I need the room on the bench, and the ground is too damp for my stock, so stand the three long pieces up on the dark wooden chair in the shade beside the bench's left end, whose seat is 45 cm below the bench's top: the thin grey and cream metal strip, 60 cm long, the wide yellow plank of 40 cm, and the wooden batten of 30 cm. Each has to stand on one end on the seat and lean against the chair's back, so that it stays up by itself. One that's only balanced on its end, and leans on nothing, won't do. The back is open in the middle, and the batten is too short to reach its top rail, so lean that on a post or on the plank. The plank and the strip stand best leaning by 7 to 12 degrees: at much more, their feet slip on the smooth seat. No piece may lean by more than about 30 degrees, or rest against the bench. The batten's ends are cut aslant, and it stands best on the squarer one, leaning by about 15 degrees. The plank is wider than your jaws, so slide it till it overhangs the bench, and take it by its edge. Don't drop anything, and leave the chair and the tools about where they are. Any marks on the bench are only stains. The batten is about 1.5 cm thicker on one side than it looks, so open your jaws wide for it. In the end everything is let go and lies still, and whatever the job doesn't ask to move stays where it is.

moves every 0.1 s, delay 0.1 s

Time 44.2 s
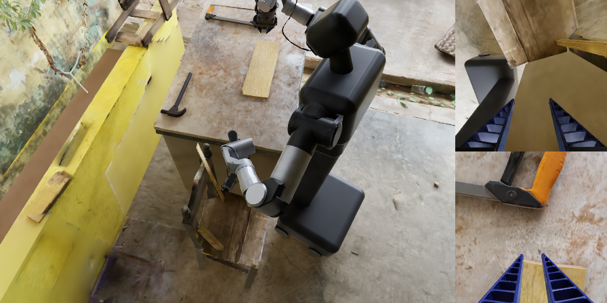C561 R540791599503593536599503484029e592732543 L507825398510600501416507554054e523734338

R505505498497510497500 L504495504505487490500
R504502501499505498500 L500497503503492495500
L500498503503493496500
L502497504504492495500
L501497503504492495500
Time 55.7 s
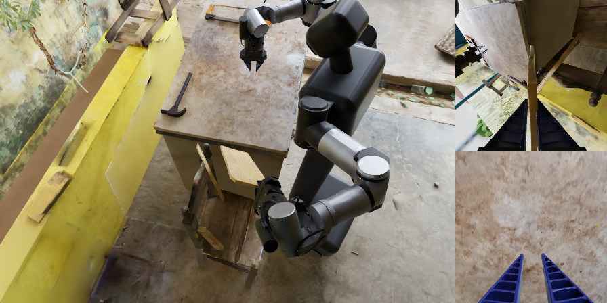C561 R521787527501600509600500494029e583713541 L516737352490573567463560429014e583686332

L486530501492513502490
L490524503495511501490e479497495
L489523505496512502490e477498495
L486527505495513502490
L488523505497511502490
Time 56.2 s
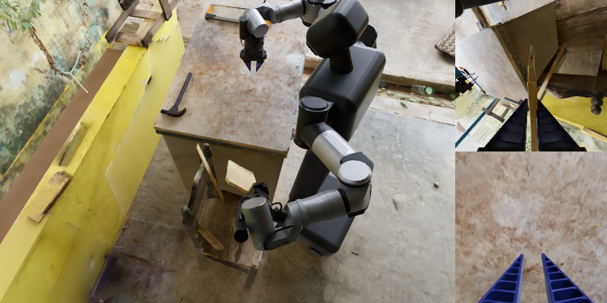C561 R521787527501600509600500494029e583713541 L509752352502582558445549432014e572686329

L488522506497511502490
L485527506495514503490
L488520507497511503490
L488520507497511503490
L485526507495515504490
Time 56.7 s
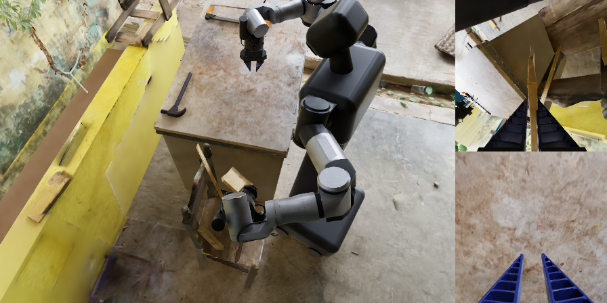C561 R521787527501600509600500494029e583713541 L503764354509586550430541442014e560689326

L489518507497511503490
L489518507497510503490
L485526508495515504490
L490517508497510502490
L491516507496510502490
